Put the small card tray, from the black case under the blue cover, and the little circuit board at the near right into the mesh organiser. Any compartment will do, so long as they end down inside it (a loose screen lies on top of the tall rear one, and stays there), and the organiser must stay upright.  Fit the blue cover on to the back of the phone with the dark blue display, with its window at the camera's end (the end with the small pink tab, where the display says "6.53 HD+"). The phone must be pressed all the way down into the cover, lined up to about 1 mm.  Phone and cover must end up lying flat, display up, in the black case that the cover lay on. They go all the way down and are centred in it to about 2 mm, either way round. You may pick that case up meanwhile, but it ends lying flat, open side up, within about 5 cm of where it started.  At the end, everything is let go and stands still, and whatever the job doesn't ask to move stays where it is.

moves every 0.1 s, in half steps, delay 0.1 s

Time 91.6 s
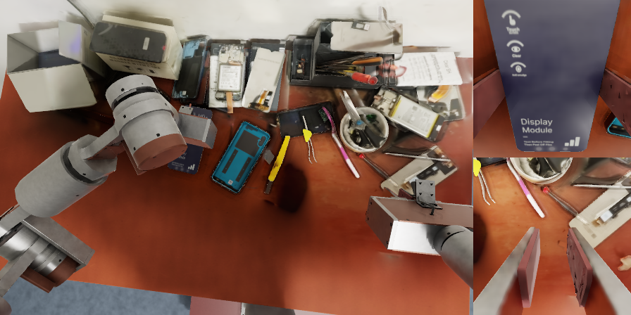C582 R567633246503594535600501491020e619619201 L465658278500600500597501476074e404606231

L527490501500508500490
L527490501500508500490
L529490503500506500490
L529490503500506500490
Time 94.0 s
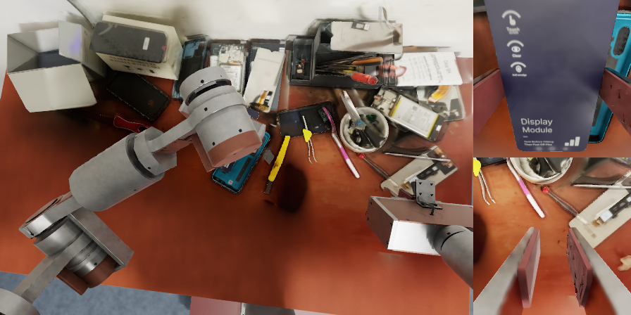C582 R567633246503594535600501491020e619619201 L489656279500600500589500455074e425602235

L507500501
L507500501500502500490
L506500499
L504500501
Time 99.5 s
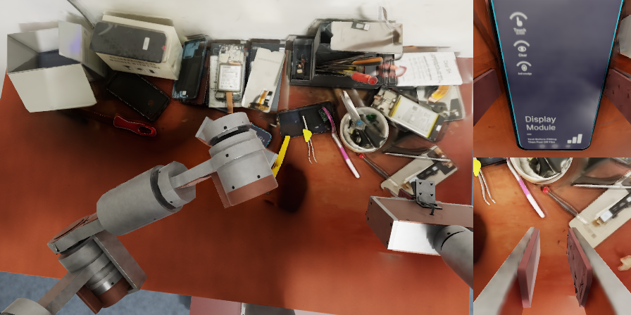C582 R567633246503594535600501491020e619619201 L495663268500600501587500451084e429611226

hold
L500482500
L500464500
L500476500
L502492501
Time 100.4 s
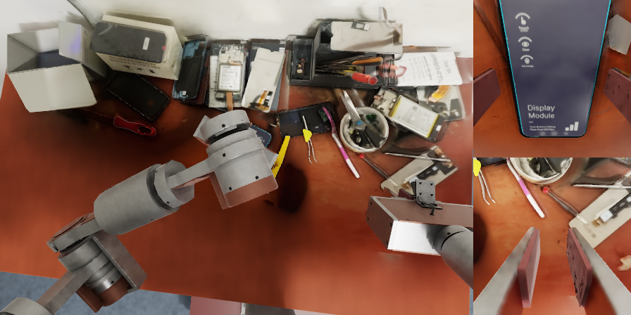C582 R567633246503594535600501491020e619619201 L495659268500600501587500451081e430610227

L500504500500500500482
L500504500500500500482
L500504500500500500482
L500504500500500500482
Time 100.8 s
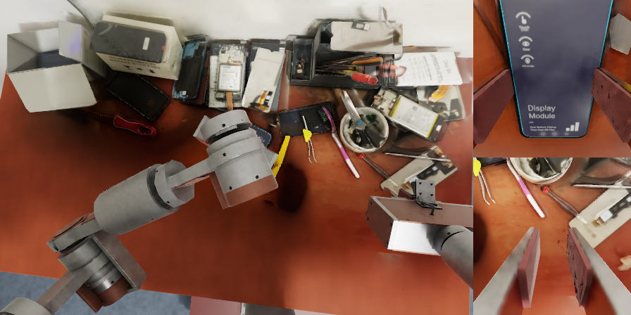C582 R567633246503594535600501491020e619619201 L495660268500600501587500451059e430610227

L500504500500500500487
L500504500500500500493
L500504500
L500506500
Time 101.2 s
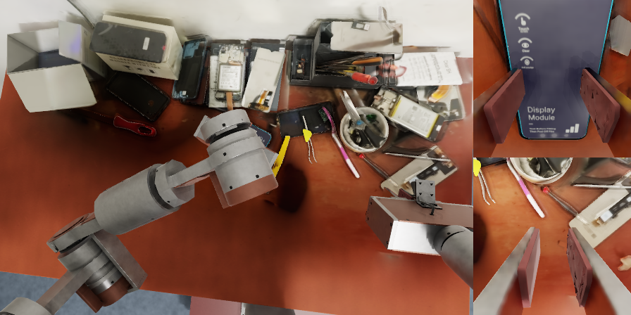C582 R567633246503594535600501491020e619619201 L495660268500600501587500451043e430610227

L500506500
L500504500
L500504500
L500506500
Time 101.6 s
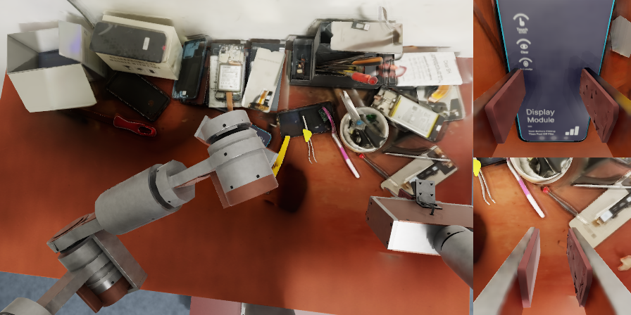C582 R567633246503594535600501491020e619619201 L495661268501600501587500451043e430610227

L500506500
L500504500
L500504500
L500506500
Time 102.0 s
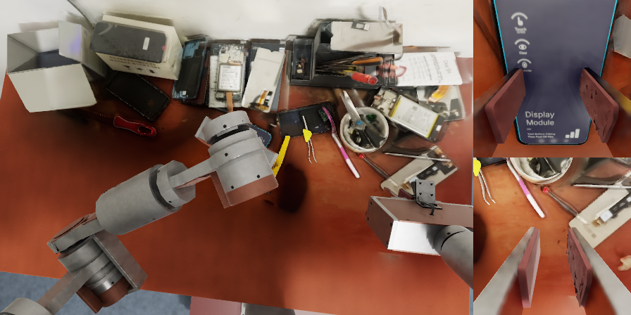C582 R567633246503594535600501491020e619619201 L495661268501600501587500451043e430611226

L500506500
L500504500
L500504500
L500506500
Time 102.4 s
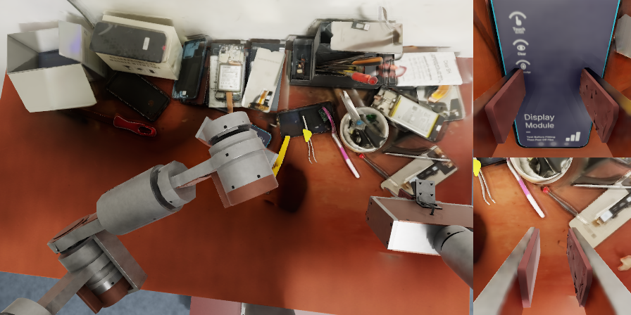C582 R567633246503594535600501491020e619619201 L495662268501600501587500451043e429611226

L500506500
L500504500
L500500500
hold
L500500500
L500498500
hold
L500492500
L498484499
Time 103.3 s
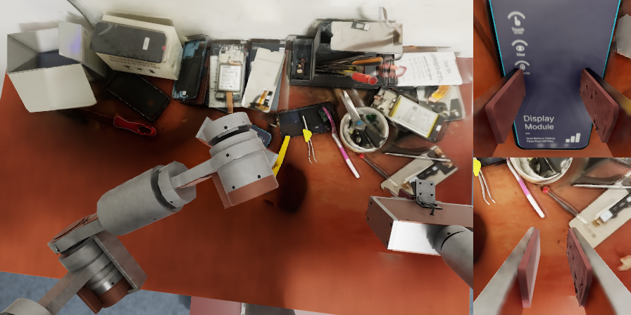C582 R567633246503594535600501491020e619619201 L495663268500600501587500451043e429611226

L500490500
hold
hold
hold
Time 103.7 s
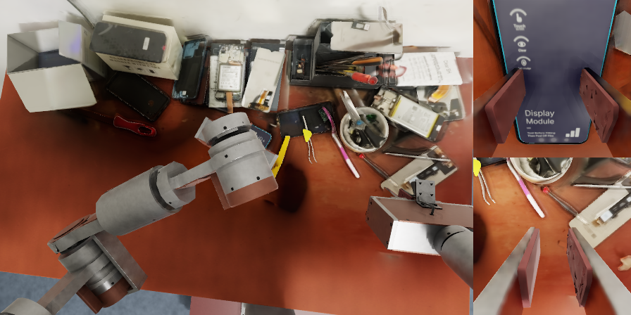C582 R567633246503594535600501491020e619619201 L495661267500600501587500451043e430611226

L500452500500500500540
L500404500500500500540
L502432501500500500524
L502482501
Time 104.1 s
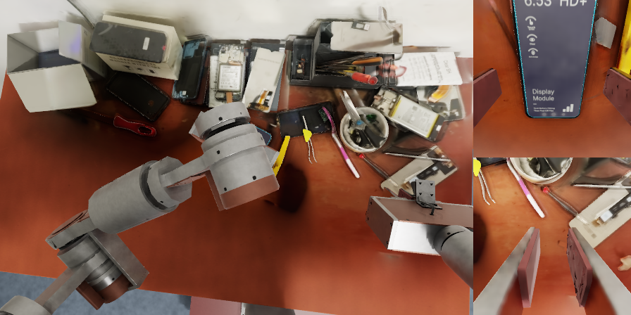C582 R567633246503594535600501491020e619619201 L495650268500600501587500451082e431608229

hold
hold
hold
L501502511500498500491
L504502524500498500491
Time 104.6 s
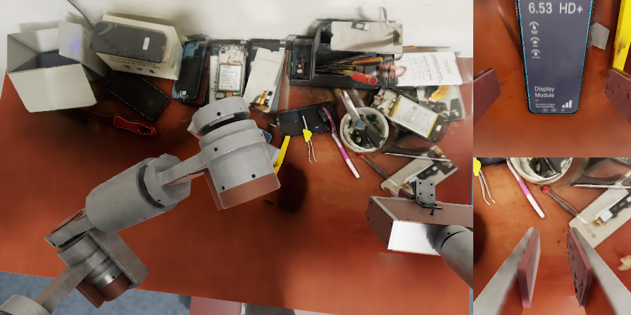C582 R567633246503594535600501491020e619619201 L495649268500600501588500452081e432606230

L504502529500498500482
L504502529500498500482
L503502528500498500482e495478519
L504502527500496500482e494476521
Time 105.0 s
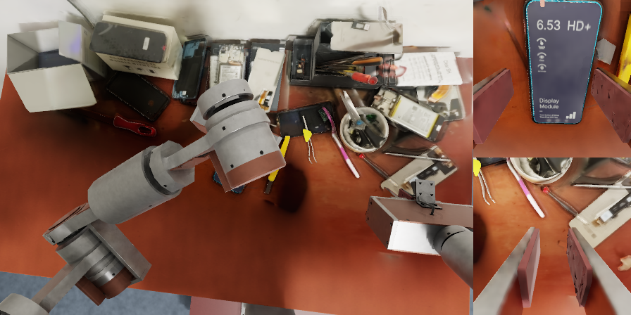C582 R567633246503594535600501491020e619619201 L496650273500600500588500453059e433604232

L502500523500496500482
L504500524501498498482
L504502527500498500482
L504502529500498500482
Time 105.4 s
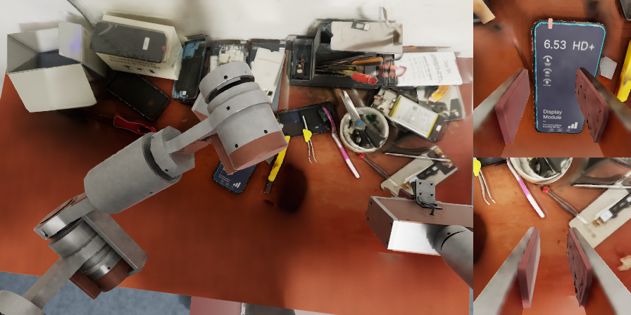C582 R567633246503594535600501491020e619619201 L496651278500600500589500455032e433600235

L504502529500498500482
L503502528500496500485
L506502528500496500490e501472518
L505502522e499474517
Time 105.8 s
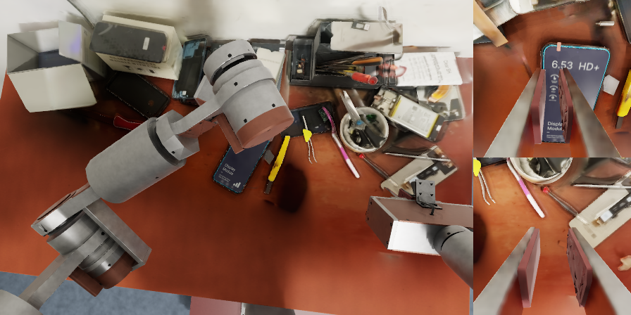C582 R567633246503594535600501491020e619619201 L497651284500600500590500457007e435596237

L502500523
L504502527500498500500
L504502529
L506500528500498500500
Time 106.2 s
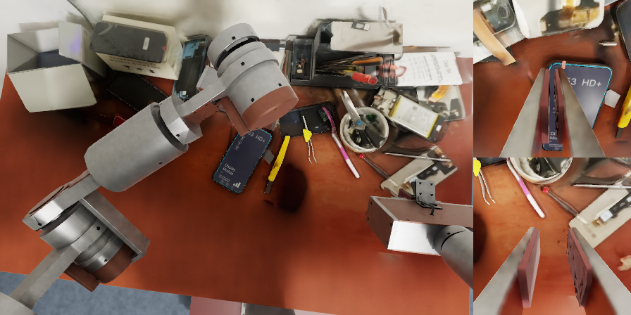C582 R567633246503594535600501491020e619619201 L498652290499600500591500459003e436591240

L504500527500496500500
L505502525
L505502522e506472512
L503500513e498478512
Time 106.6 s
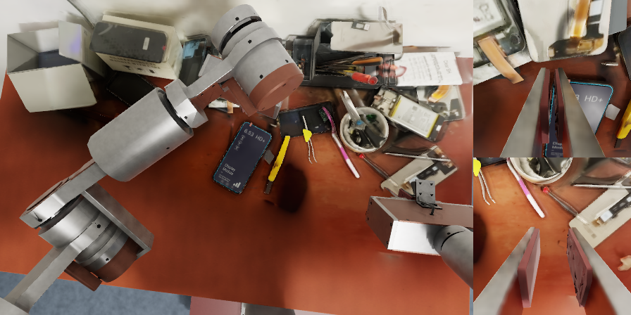C582 R567633246503594535600501491020e619619201 L499653295500600499592500460003e439586241

L503498513502498501500
L500502516
L503500515
L503500515500498500500
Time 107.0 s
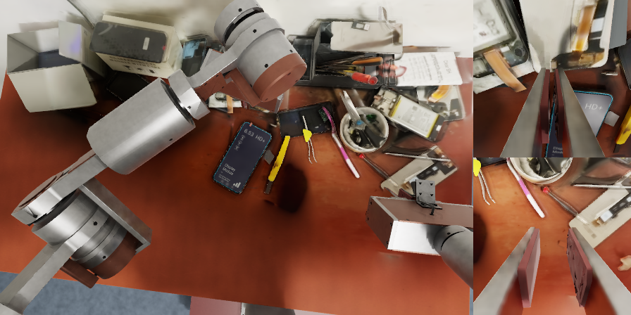C582 R567633246503594535600501491020e619619201 L499653298499600500592501461003e440582243

L504500514
L503500513
L501500511
L502500510
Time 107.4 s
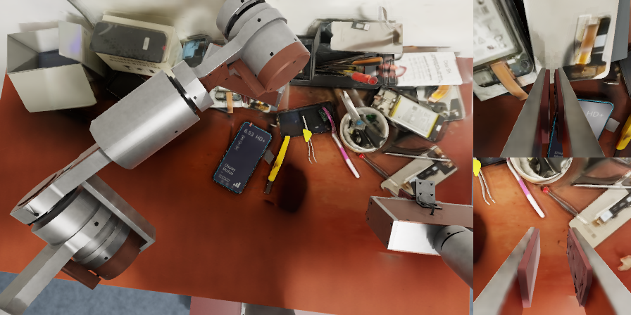C582 R567633246503594535600501491020e619619201 L499653301499600500593501462003e443580243

L502500507500498500500
L502500507
L502500507
L502500507
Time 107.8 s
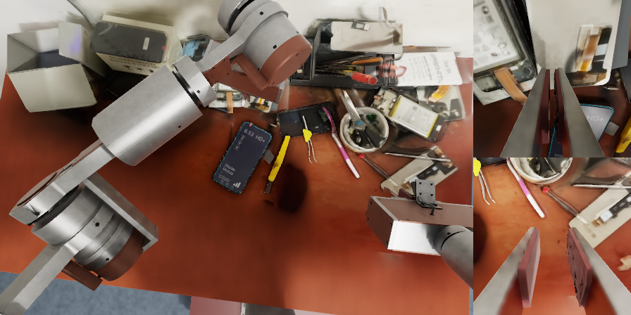C582 R567633246503594535600501491020e619619201 L500653302499600500593501463003e444578243

L502500507
L501500506
L502500504
L502500504
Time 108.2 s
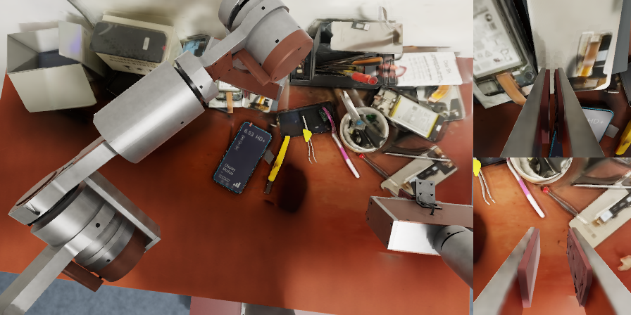C582 R567633246503594535600501491020e619619201 L500653304499600500593501463003e445576244

L502500504
L501500506500498500500
L501500506
L502500504
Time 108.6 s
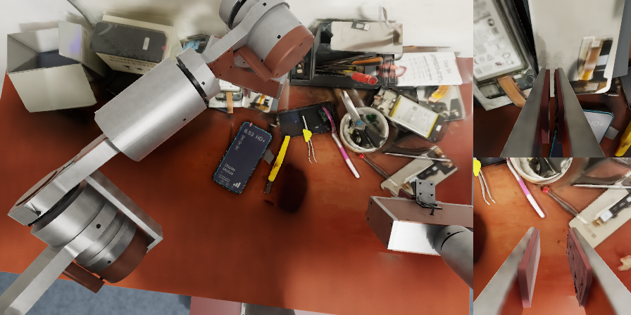C582 R567633246503594535600501491020e619619201 L500653305499600500593501464003e447575244

L502500504
L501500506
L502500504
hold
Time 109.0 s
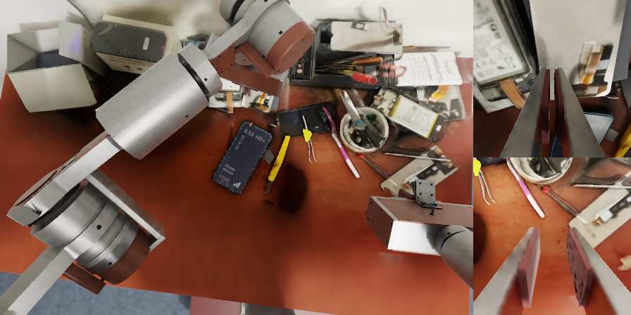C582 R567633246503594535600501491020e619619201 L500653306499600500593501464003e448573244

hold
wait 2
L500502503503500497500
L500504503505500497500
L500506503508500496500
